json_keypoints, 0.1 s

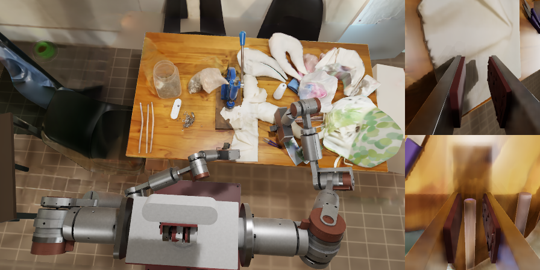R 494 -409 15, 0 -1 -100, 99 17 0, 16. L 369 -194 26, 28 -65 -70, -13 -75 64, 17. Camera 28 -49 1312, 31 2 -95, 6 -100 0
{"right": {"points": [494.6, -408.6, 134.6, 476.5, -412.4, 14.7, 512.5, -406.3, 14.6]}, "left": {"points": [334.7, -116.1, 110.7, 366.3, -208.4, 38.4, 371.3, -180.5, 14.4]}}

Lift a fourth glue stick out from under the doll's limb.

{"right": {"points": [494.4, -408.7, 134.5, 484.4, -411.1, 14.5, 504.1, -407.8, 14.5]}, "left": {"points": [334.8, -116.2, 110.8, 366.4, -208.2, 38.1, 371.3, -180.7, 14.6]}}
